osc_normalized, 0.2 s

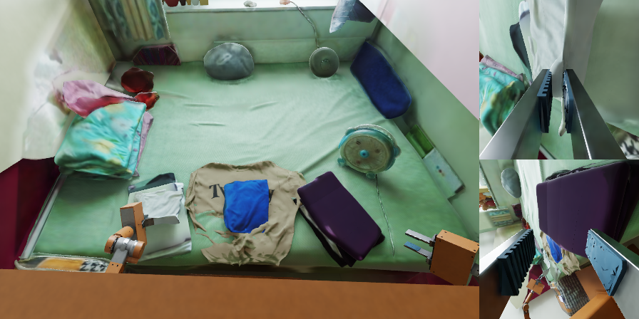R 340 -580 213, 66 57 -49, -45 -22 -87, 46. L 413 397 147, 59 12 -80, -78 -15 -60, 9. Base. Camera 61 0 1015, 61 2 -79, 3 -100 -1

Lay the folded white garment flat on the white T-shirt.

[0.000, 0.000, 0.000, 0.000, 0.000, 0.000, -0.05, -0.042, -0.006, -0.056, 0.000, 0.005, 0.005, 1.00, 0.000, 0.000, 0.000]
